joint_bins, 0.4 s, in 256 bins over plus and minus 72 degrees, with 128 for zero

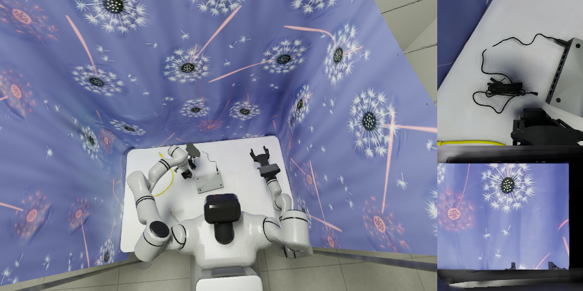R joints -20 121 -105 -89 -51 -9 59, 428 -233 157, 95 15 -26, 15 -99 0, 66. L joints -53 -95 130 63 116 76 -168, 356 182 52, 0 0 -100, -85 -53 0, 39. Camera -23 15 1324, 39 -2 -92, -8 -100 -1

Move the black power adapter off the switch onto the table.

128 128 128 128 128 128 128 255 127 123 127 113 128 123 159 107
